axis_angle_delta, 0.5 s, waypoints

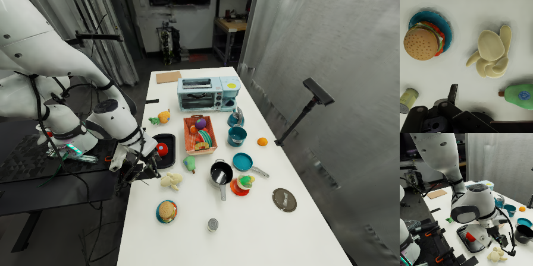R 416 -237 168, 26 -14 -96, -4 99 -15, 89. Camera 549 -558 763, 10 64 -76, 99 -15 0

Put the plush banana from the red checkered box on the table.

position: 0.1 -0.1 -0.1; rotation: -0.09 -0.06 -0.99 0.2; gripper: 8.8
